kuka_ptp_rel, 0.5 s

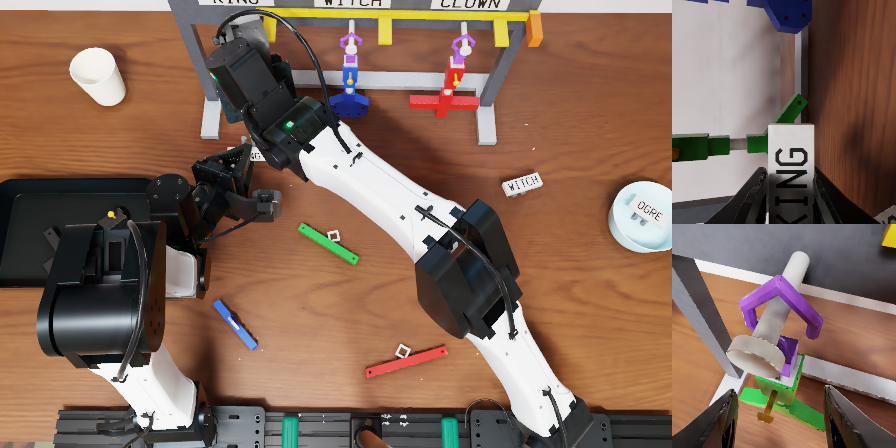R joints 47 137 125 -22 23 16, 504 178 189, 80 28 -53, 33 -94 -1, 43. L joints 2 108 26 64 27 90, 412 190 89, 87 -42 -26, -28 0 -96, 21. Camera 10 43 892, 34 1 -94, 1 -100 0

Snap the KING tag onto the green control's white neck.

R: PTP_REL {A1 -1.01, A2 7.12, A3 9.85, A4 -2.47, A5 -0.87, A6 -0.63}
R: GRIP(43.9)
L: PTP_REL {A1 -1.85, A2 -2.18, A3 1.02, A4 -1.86, A5 -4.01, A6 -1.31}
L: GRIP(5.0)
